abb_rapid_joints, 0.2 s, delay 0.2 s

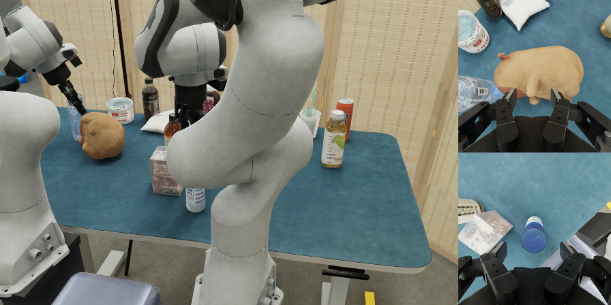R joints 33 -33 2 -165 2 132 31, 266 -62 213, 0 1 -100, -67 -74 -1, 78. L joints 3 -1 19 -145 -38 146 53, 464 390 167, 26 -27 -93, -71 -71 1, 52. Camera -635 -405 713, 84 23 -49, 27 -96 0
T_ROB_R: MoveAbsJ [33.0,-33.3,2.4,-165.1,2.0,132.0,30.9], vmax, fine, tool0;
T_ROB_R: g_MoveTo 77.8;
T_ROB_L: MoveAbsJ [3.1,-1.2,18.6,-144.6,-37.7,146.3,53.0], vmax, fine, tool0;
T_ROB_L: g_MoveTo 51.7;

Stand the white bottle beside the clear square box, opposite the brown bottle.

T_ROB_R: MoveAbsJ [33.0,-25.5,2.2,-168.0,2.0,142.4,30.5], vmax, fine, tool0;
T_ROB_R: g_MoveTo 74.1;
T_ROB_L: g_MoveTo 52.0;
